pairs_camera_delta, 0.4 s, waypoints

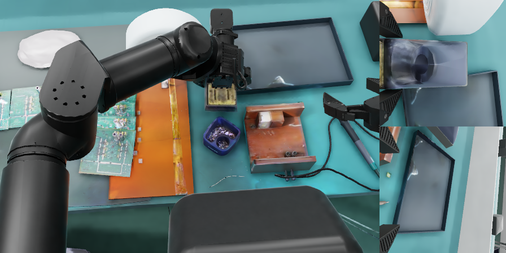R 357 -91 901, -28 -42 86, 94 -32 15, 108. L 80 -112 995, 0 17 98, 100 2 -1, 84. Camera 911, 0 -44 -90

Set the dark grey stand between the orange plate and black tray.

L: position x=-7 y=+4 z=+14 rotation rx=-0.5 ry=-0.7 rz=-1.4 grip=-24
